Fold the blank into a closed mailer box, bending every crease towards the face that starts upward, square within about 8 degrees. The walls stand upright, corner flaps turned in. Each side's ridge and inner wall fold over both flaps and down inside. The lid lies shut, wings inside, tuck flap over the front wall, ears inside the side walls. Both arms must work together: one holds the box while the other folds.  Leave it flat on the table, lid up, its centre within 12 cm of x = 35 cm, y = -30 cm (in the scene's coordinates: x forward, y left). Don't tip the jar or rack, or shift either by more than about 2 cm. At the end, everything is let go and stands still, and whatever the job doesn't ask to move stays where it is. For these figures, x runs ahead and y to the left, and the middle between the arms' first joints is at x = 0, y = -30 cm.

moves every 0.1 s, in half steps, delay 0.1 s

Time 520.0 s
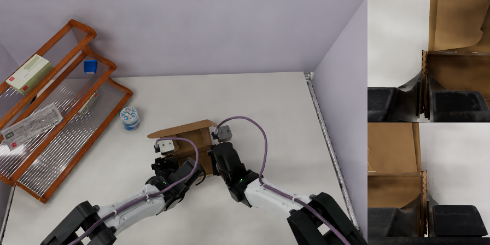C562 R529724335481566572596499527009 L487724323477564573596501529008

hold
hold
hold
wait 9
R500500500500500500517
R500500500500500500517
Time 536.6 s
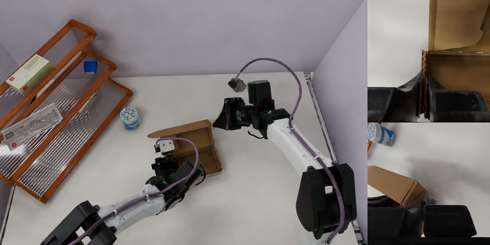C562 R527703358434564540575552540000 L487724323477564573596501529008

R501508484494506498500
R501508484494506498500
R501504484496506498500
R500496490
R500486498
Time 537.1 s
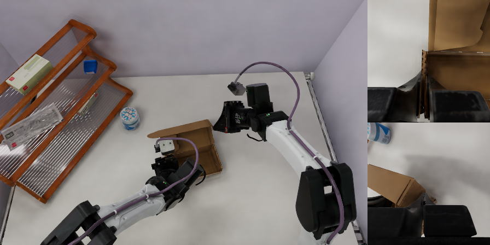C562 R527706356436566538576553537000 L487724323477564573596501529008

R500482504
R500488504
hold
hold
hold
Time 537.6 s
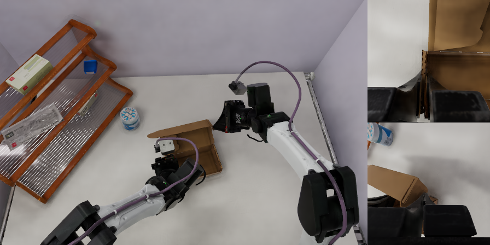C562 R527704356436565541577552537000 L487724323477564573596501529008

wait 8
R498504500
R496504498
R494504498
R494504498
R494504498
R494504498
R494504498
R496504500
R498504500
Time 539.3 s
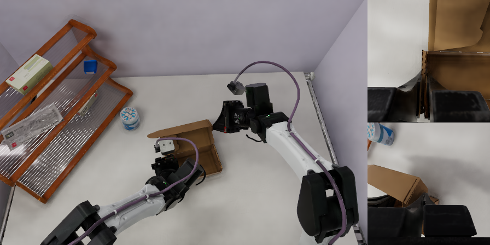C562 R526704356436565540576552538000 L487724323477564573596501529008

R500504500
R500504500
R500504500
R500504500
R500504500
R500504500
